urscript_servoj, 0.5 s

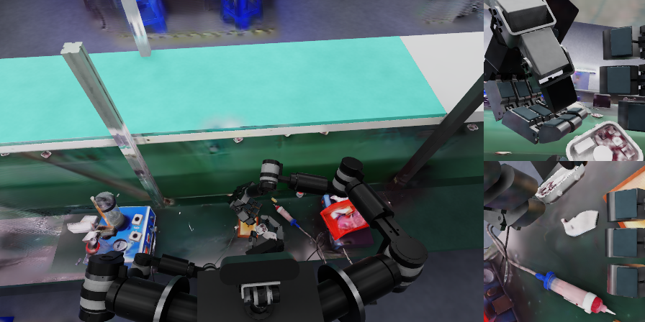R joints -19 81 9 -70 54 71 24, 338 -39 147, -55 -64 -53, -74 8 66, 40, tips -112 -65 131, -108 -111 133, -84 -130 132, -60 -148 125. L joints 63 76 9 -80 88 41 -36, 298 -61 142, 93 32 -18, 35 -66 66, 43, tips -109 60 135, -118 123 129, -83 130 132, -60 149 125. Camera -154 39 1380, 55 -3 -84, -8 -100 -1
servoj([-0.3323, 1.4167, 0.1613, -1.2168, 0.9353, 1.2321, 0.4260]) # right
rq_move(164) # right
set_thumb([-0.112, -0.065, 0.131]) # right
set_index([-0.108, -0.111, 0.133]) # right
set_middle([-0.084, -0.130, 0.132]) # right
set_ring([-0.060, -0.148, 0.125]) # right
servoj([1.0984, 1.3269, 0.1527, -1.3881, 1.5275, 0.7217, -0.6339]) # left
rq_move(159) # left
set_thumb([-0.109, 0.060, 0.135]) # left
set_index([-0.118, 0.123, 0.129]) # left
set_middle([-0.083, 0.130, 0.132]) # left
set_ring([-0.060, 0.149, 0.125]) # left

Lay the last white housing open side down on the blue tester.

servoj([-0.3506, 1.3809, 0.0832, -1.3816, 0.8512, 1.2888, 0.5891]) # right
rq_move(167) # right
set_thumb([-0.112, -0.066, 0.130]) # right
set_index([-0.107, -0.110, 0.133]) # right
set_middle([-0.084, -0.129, 0.132]) # right
set_ring([-0.060, -0.147, 0.124]) # right
servoj([1.1035, 1.3307, 0.1529, -1.3897, 1.5253, 0.7246, -0.6225]) # left
rq_move(162) # left
set_thumb([-0.109, 0.059, 0.136]) # left
set_index([-0.117, 0.123, 0.129]) # left
set_middle([-0.083, 0.129, 0.132]) # left
